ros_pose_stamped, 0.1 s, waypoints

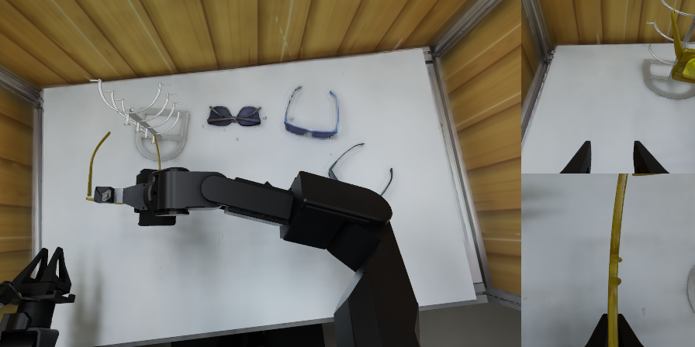R 343 133 199, 3 61 -79, 100 -7 -2, 5. L 260 320 198, 94 -4 -34, -4 -100 0, 26. Camera 268 -98 833, 17 -2 -99, -11 -99 0
right_pose: {position: {x: 0.3433, y: 0.1332, z: 0.1989}, orientation: {x: -0.696, y: -0.642, z: -0.230, w: 0.225}}
right_gripper: {position: 0.0053}
left_pose: {position: {x: 0.2599, y: 0.3203, z: 0.1983}, orientation: {x: 0.818, y: -0.015, z: 0.574, w: 0.012}}
left_gripper: {position: 0.0265}

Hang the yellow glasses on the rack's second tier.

right_pose: {position: {x: 0.3839, y: 0.1273, z: 0.2030}, orientation: {x: -0.695, y: -0.642, z: -0.233, w: 0.226}}
right_gripper: {position: 0.0009}
left_pose: {position: {x: 0.2601, y: 0.3201, z: 0.1987}, orientation: {x: 0.818, y: -0.016, z: 0.574, w: 0.014}}
left_gripper: {position: 0.0275}
